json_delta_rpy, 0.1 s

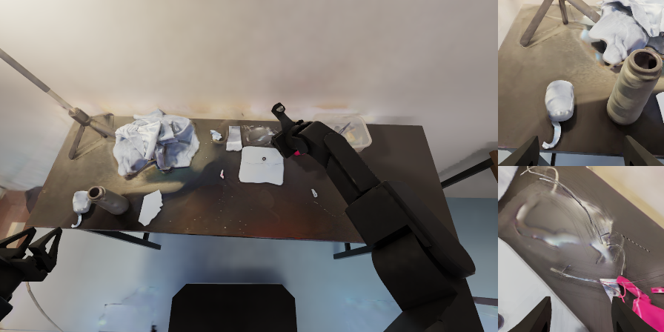R 608 -174 43, 45 38 -80, 64 -77 0, 39. L 308 357 149, 87 1 -50, 1 -100 0, 55. Camera 229 -97 659, 43 2 -90, 1 -100 -2

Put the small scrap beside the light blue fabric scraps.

{"right": {"position": {"x": 2.6, "y": -3.1, "z": -2.0}, "rotation": {"roll": -0.2, "pitch": 0.0, "yaw": 1.2}, "grip": 0.34}, "left": {"grip": 0.56}}
